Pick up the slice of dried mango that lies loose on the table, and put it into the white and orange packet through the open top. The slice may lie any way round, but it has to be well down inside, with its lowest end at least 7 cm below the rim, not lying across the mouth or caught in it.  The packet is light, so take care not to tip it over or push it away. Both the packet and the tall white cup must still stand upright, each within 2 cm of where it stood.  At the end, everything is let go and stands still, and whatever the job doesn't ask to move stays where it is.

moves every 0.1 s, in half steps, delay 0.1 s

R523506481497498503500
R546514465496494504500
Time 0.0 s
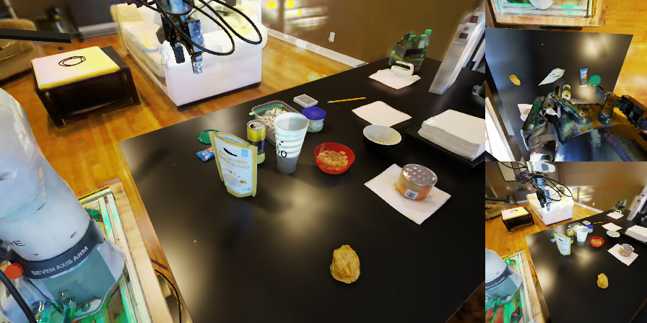C541 R468557395505600497443505582088e395466302

R551514461493494504500
R564518451491492505500
R570522446490490507500
R577522442490488507500
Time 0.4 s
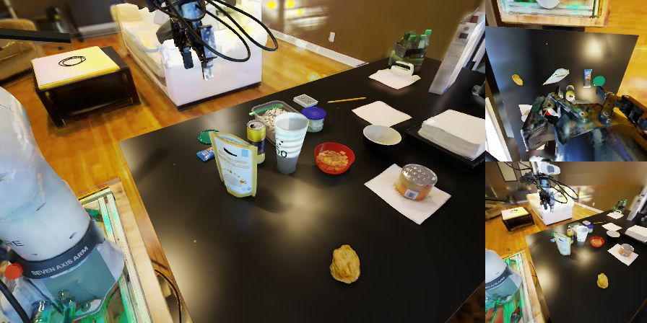C541 R474559390503600495442506581088e398465303

R564516454491490505500
R567516454491490505500
R569516454490488507500
R580518447488486508500
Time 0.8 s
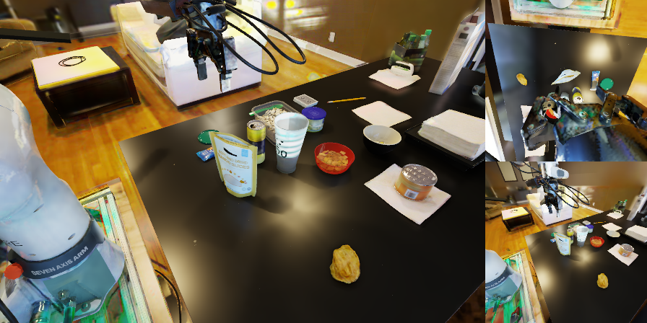C541 R483562383500600491439507579088e402464306

R566514457490490507500
R568516456490490507500
R571518453488488508500
R578520446488486508500
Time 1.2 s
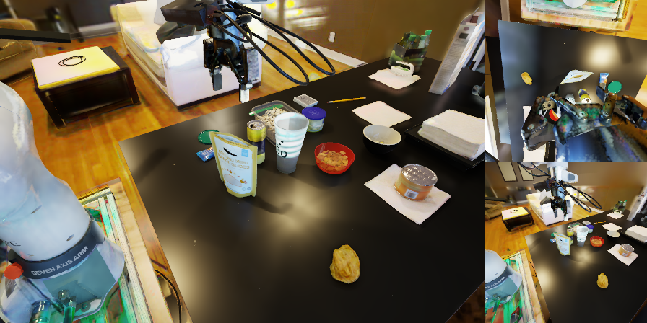C541 R492566376498599487435509576088e408463310

R565516455490488507500
R567518454488488508495
R571522453488488508495
R578524446487486509500
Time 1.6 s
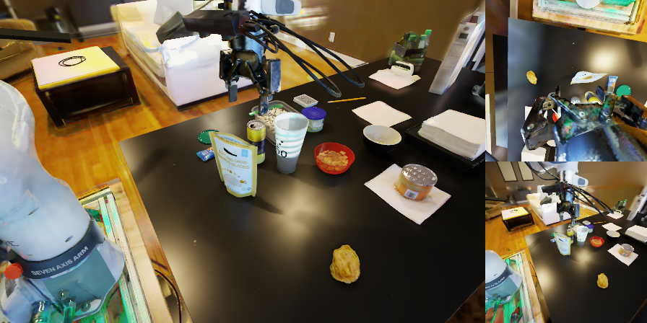C541 R502570368496598482431510571083e416462313

R565520455488490508500
R567522454487488509500
R568526453487488509500
R575528446485486511500
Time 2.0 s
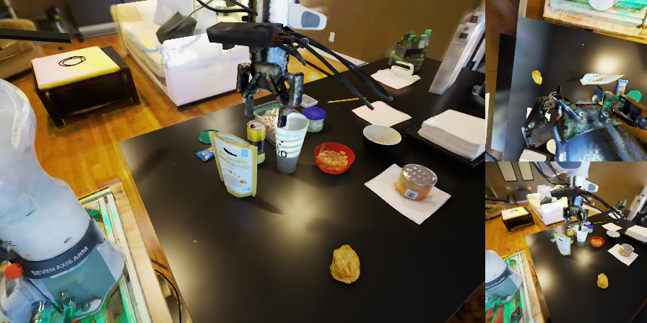C541 R511574362493597477427511568083e424463317

R562522455488488511500
R565526453487488512500
R567530451485486511500
R574534444484484512500
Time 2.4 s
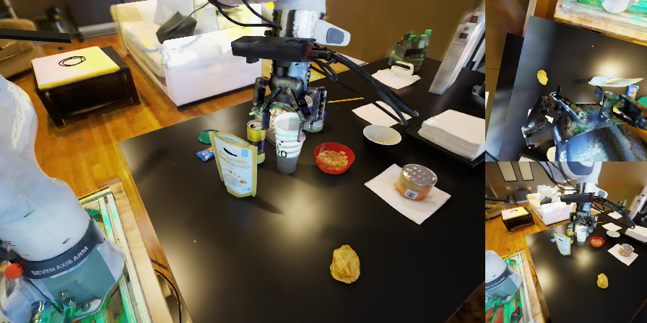C541 R519578356491596472424511564083e431464320

R559526455485488511500
R561530454487488512500
R564534454484486512500
R571540447483484514500
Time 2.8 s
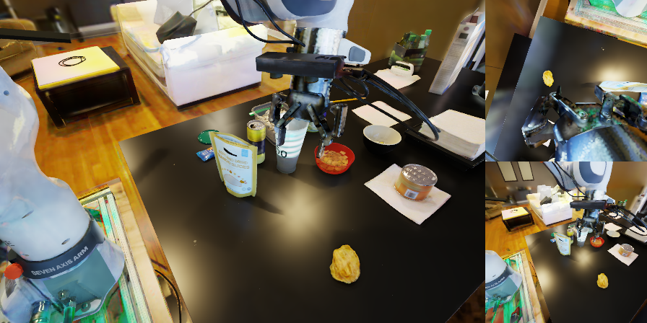C541 R527583349489593466420512559083e440466324

R559532455485486511500
R559538455484486512500
R561542454483484514500
R565548450481484515500
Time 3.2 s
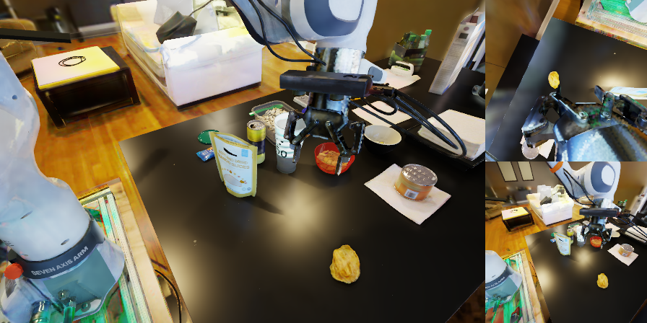C541 R535590343487591459416512553083e450470327

R555538459485486514500
R555546459483486514495
R557550458481484515495
R559558455480482516500
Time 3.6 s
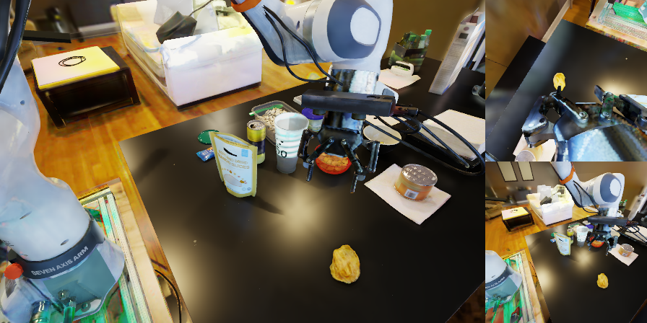C541 R542597338486587452412511546080e459476330

R551546463483486514500
R548554466481484515500
R548560466480482516500
R549570465478480518500
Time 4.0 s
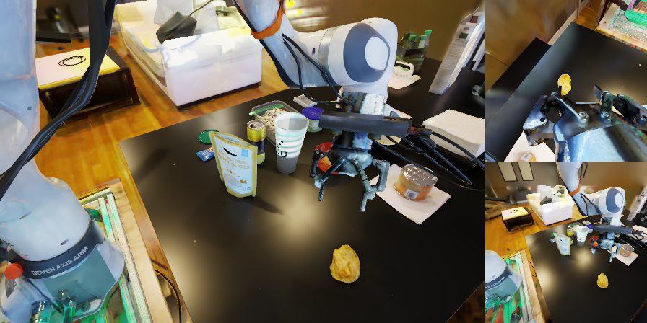C541 R548606333485582445408509538078e468483334

R541556470483484514500
R535558476481484512500
R529554481481484512500
R526550484481484512500
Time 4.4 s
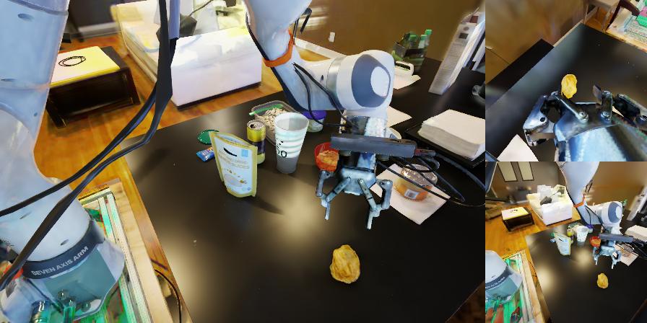C541 R552616329484576437405505530078e475491337

R523544487481486512500
R522536488483488511500
R520526489486490508500
R517512492490492507500
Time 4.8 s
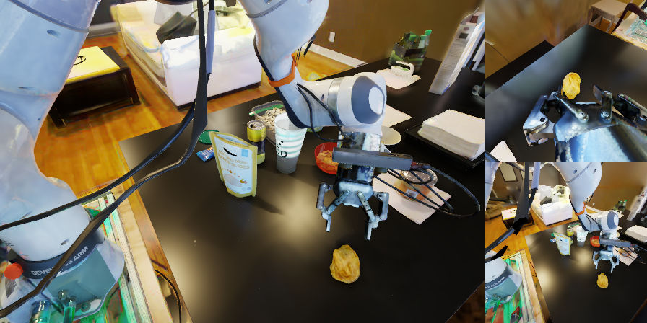C541 R554624328485572432403503524078e480499340

R514506492491494505500
R512504492491494505500
R512504492490494504500
R509508492490494504500
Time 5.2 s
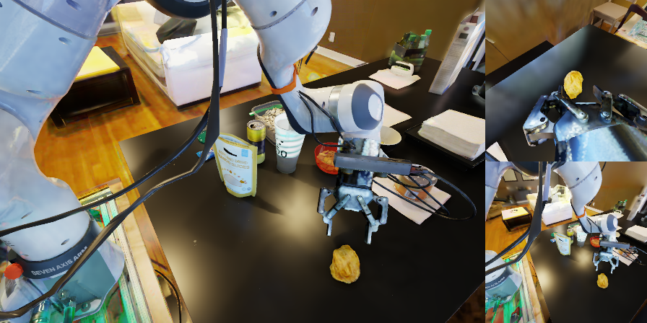C541 R555627327485570430403501522078e482502341

R507510493491494503500
R507506493493496504500
R509500492494496503500
R510496493494496503500
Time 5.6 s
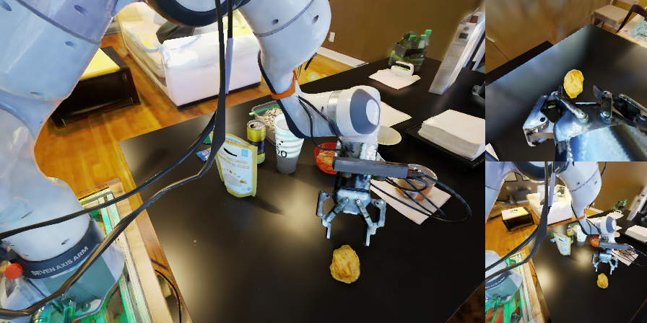C541 R555630327485569429402500521078e483504342

R510492493494496503500
R509490495494496503500
R507490493493498501500
R507490493493498501500
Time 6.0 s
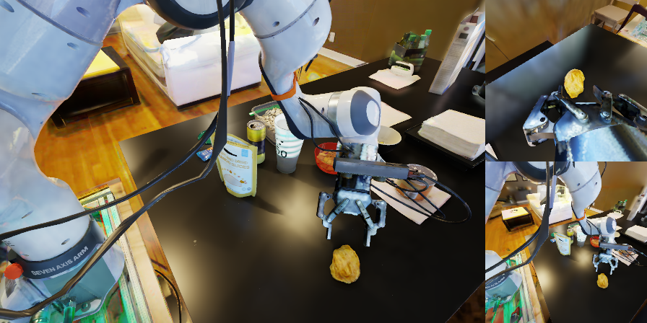C541 R555630327485568429402500521078e483505342

R506492495
R503496497
hold
hold
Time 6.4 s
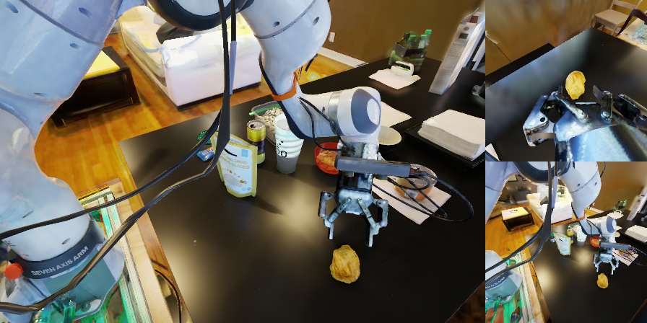C541 R556629327485567427402500520078e483505343

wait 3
R499510490
R499520482
R498532480503500500500
R498540483
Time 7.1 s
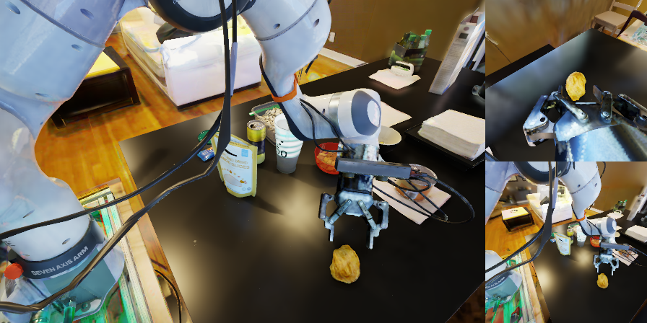C541 R556630325485565426402500520078e483506343

R500540489
R503536494506500497500
R503532497506500497500
R506530500506500497500
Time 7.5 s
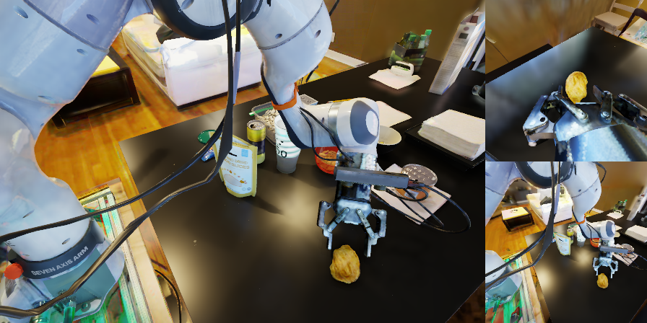C541 R555634323485565426402499520078e485508343

R506530503506502497500
R507530502504502496500
R507528502506502495500
R506524503506502495500
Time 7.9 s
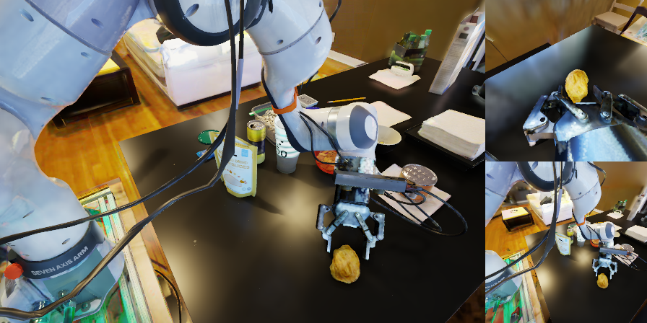C541 R555637323484565425402499519078e485510344

R506518503506502495500
R506514503506502495500
R506512503506502495500
R504512502506502495460
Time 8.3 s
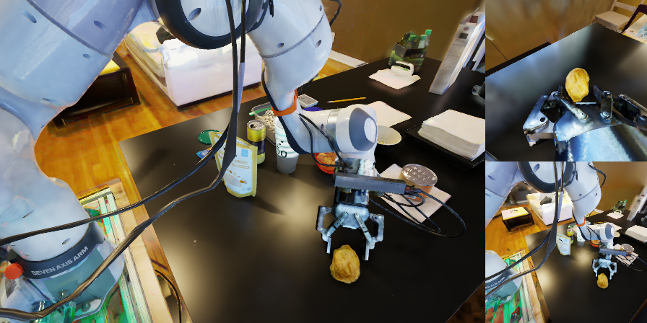C541 R555638323485565426402499519078e486511344

R504512502504502496460
R501512501504502496460
R493514498504504499460
R490514501504504499460
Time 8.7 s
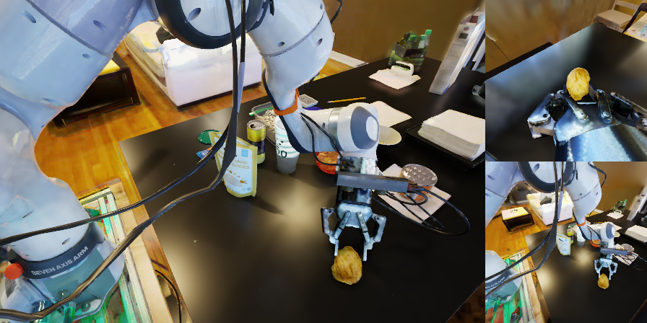C541 R557637323486565426402500519054e486511344

R490516501504504499460
R490516501504504499460
R490516501504504499460
R490516501
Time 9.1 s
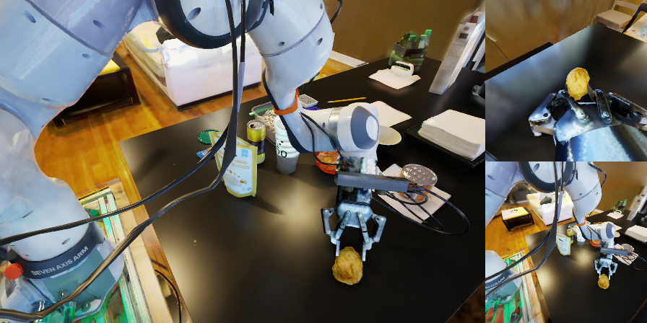C541 R557637323486566426402500519051e485509343

R490516501
R490516501
R490516501
R490516501
R490516501
R490516501
R490516501
R490516501
R490516501
R490516501
R490516501
R490516501
R490516501
R490516501
R490516501
R490516501
R490494501
R490472501
R487436504508494509490
R484400507512484519490
R474374510516474529490
R464362512516468537490
R454364513517464542490
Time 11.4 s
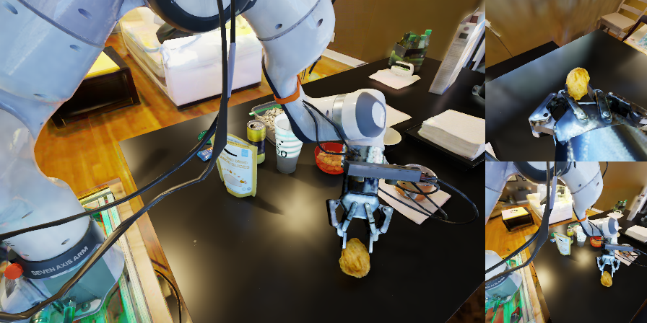C541 R559627324487568428401493511051e483504341

R447372514516462543490
R443382515517462544490
R439388516517462544490
R437394521517462544490
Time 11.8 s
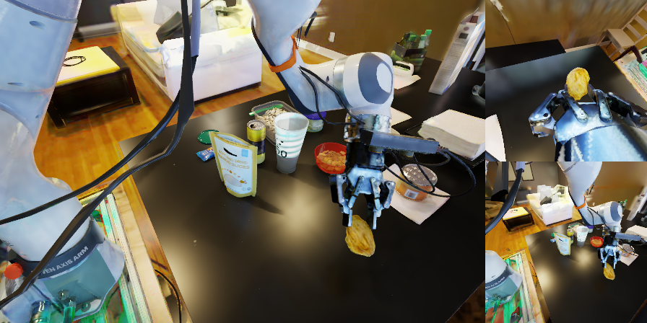C541 R557610326488571430404475491051e476493337

R434400523518462546490
R431404526518462546490
R430408527518462546490
R428412529518462546490
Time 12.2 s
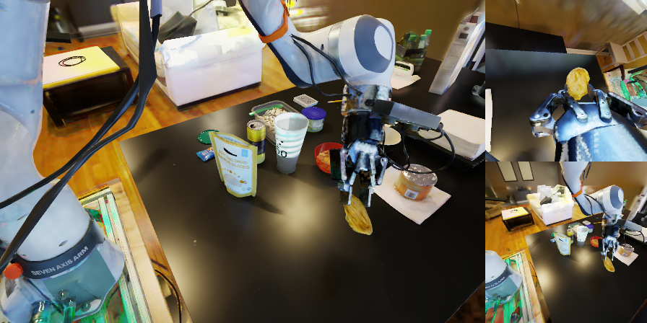C541 R553597330487573433414458471051e470485334

R427416530518462546490
R425420532518462546490
R424424533518462546490
R422430534518462546490
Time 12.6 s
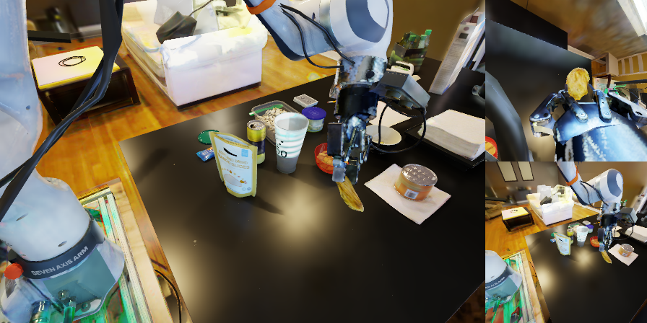C541 R547586335485575436431445452051e464479332

R424434536518462546490
R422438537518462546490
R422440537518460546490
R421444538518460546490
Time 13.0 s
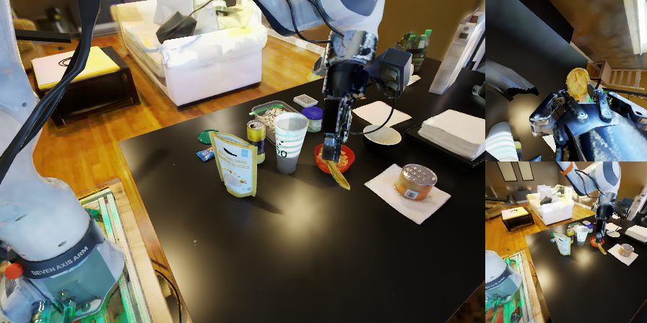C541 R539577341482576438457437435051e458475331

R420448537518460546490
R418452538518462546490
R418456538518462546490
R418460541518462546490
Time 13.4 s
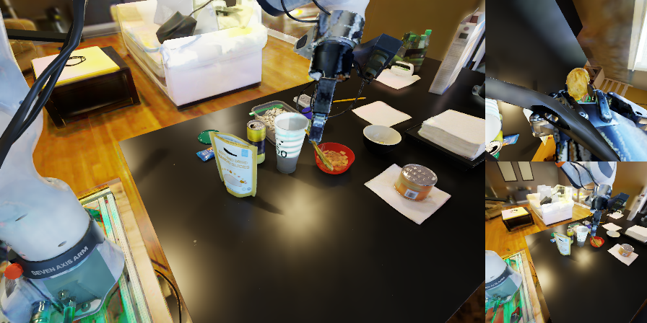C541 R533572347479577440481436426051e455473331

R418462541518460546490
R418464541518460546490
R419466543518460546490
R419470543517460544490
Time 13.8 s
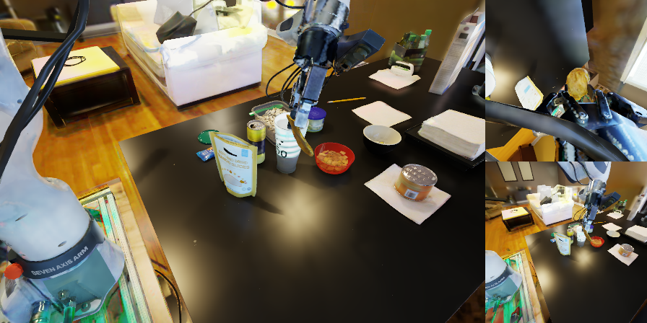C541 R525569354475577441508441420051e452472331

R418474544517460544490
R419476545518460546490
R419480545518460546490
R421482544518460546490
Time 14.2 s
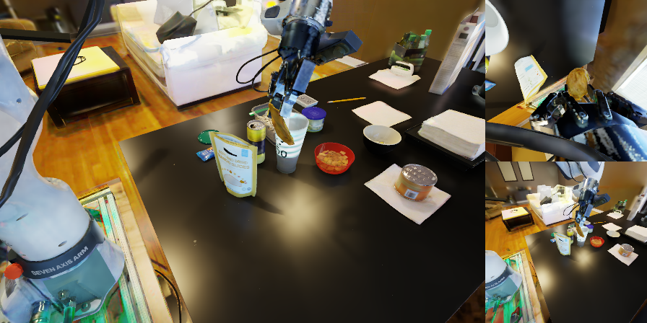C541 R517567360472576441534451420051e450471332

R422484543518460546490
R422488543518460546490
R424492541517460547490
R426500541518460549490e593534424
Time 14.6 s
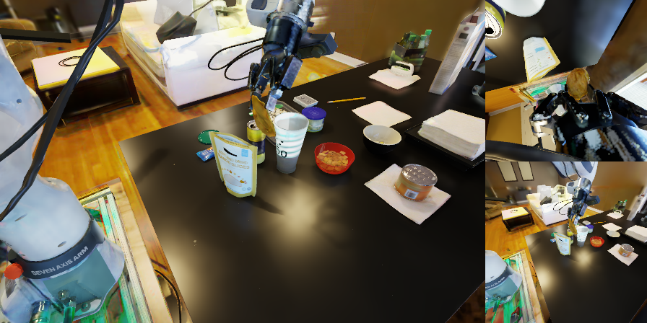C541 R509566368469575441557465426051e451472332

R435506536517458550490e614548417
R451504527516464543490e609550423
R457504527517466542490e606556431
R465504527516472537490
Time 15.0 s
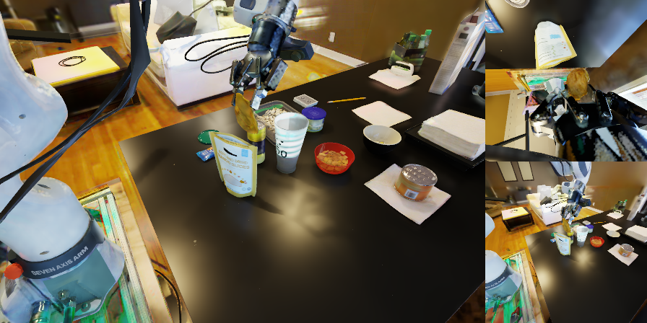C541 R500568372467572440573479435051e460475325

R472504523513476532490
R475502520509478527490e572556471
R481496512506484521490e562550475
R483496511505488517490
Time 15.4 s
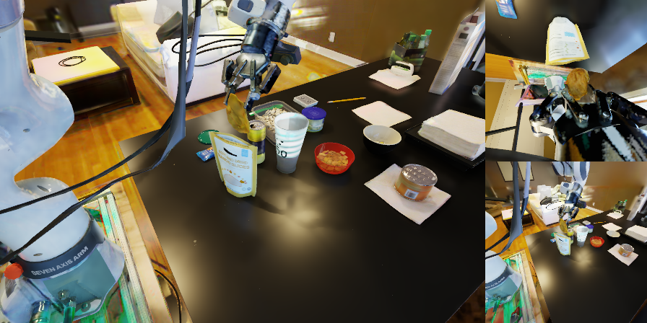C541 R497570376465572440581492442051e470481319

R484496509502492514490
R483496508500494511490e547546483
R481496509500494508490e549550485
R483494508500496508490
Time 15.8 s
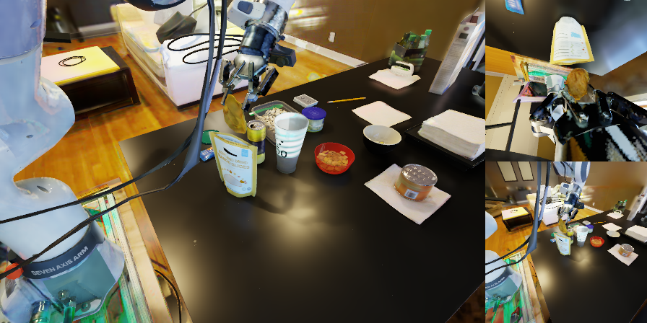C541 R495571378464572440584497445051e475486317

R487494504500498508490
R492492500498498507490e524528491
R494488497e516518493
R494486497
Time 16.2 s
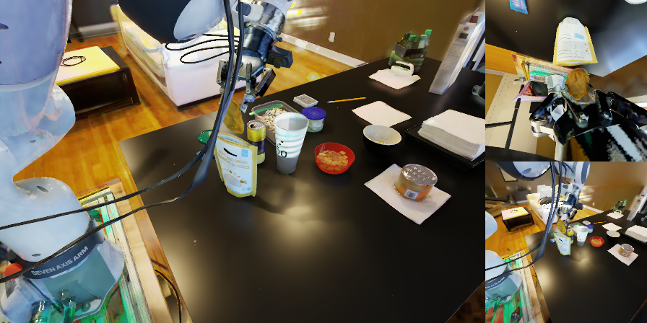C541 R494572379463571441584499446051e480491315

R495486494
R496488496
R497492497
R499496499
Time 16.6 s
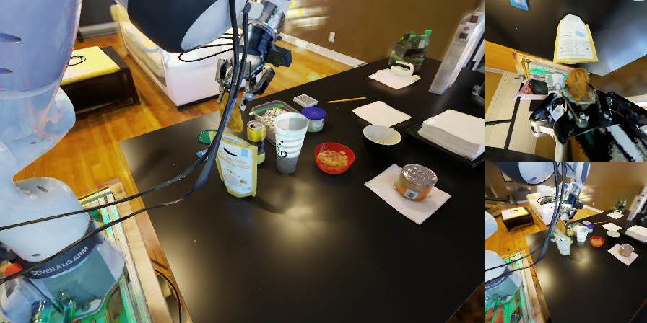C541 R493571378462570440585500447051e481492315

hold
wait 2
R500508506
R498516510
R498524510e531542498
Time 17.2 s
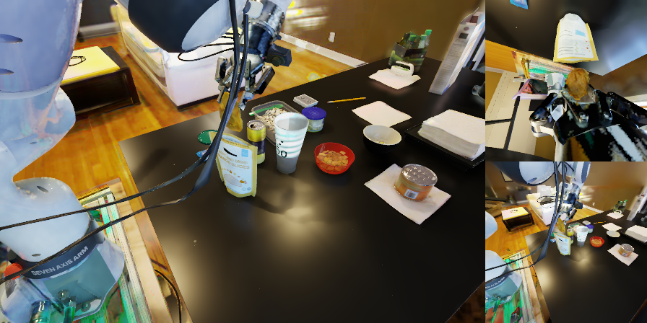C541 R493571378462570440585500447051e482493315

R500532511e540554498
R498542510
R495550510
R494558508e540566496
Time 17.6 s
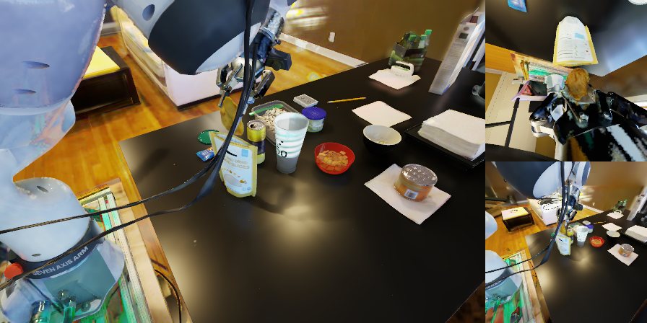C541 R494574379463570439585499447051e485497314

R494562508e538564497
R493550507
R489546505
R490540504
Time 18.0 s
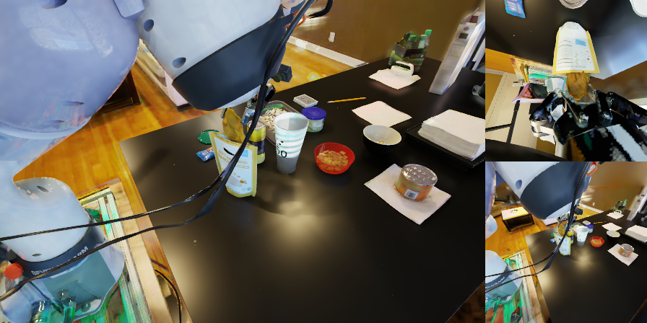C541 R494582379462570440584500446051e490505313

R491536503e520542498
R493532504e520542498
R491526503
R490524504
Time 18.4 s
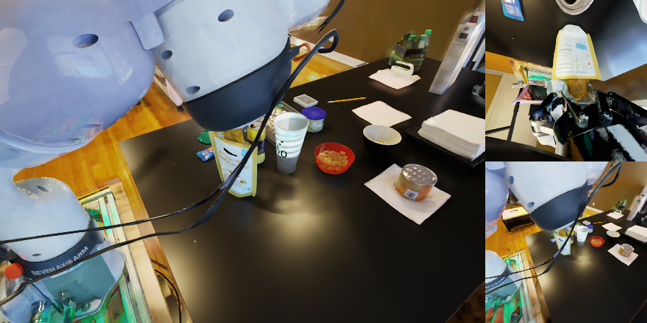C541 R494586379462570440584500446051e492510312

R491524503
R491522503e511530500
R493522501e511530500
R491518503
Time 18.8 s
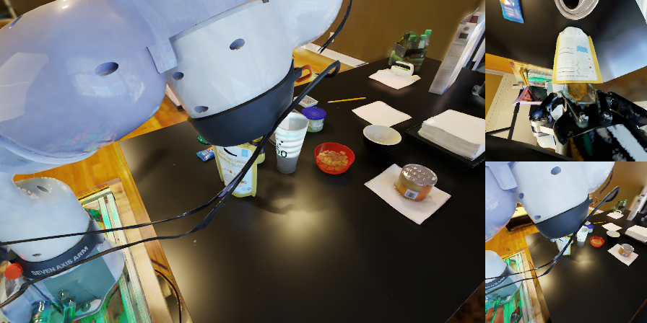C541 R494589379461570440584500446051e494514312

R491514503
R491508503
R493504501
R493500501
